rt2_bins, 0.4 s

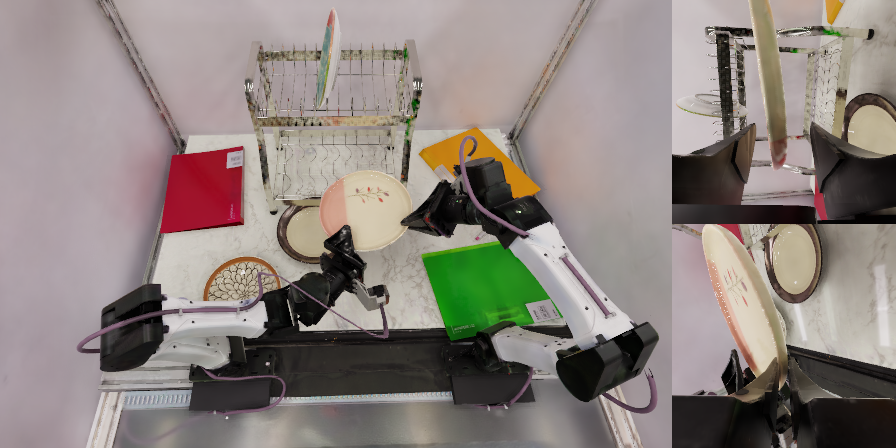R 244 -113 271, 49 58 -65, -23 -63 -74, 9. L 214 22 245, 79 -61 -8, -13 -3 -99, 55. Camera -185 47 970, 52 0 -85, -2 -100 -1

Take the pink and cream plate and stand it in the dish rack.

0 128 128 128 128 128 128 255 129 129 126 130 131 132 136
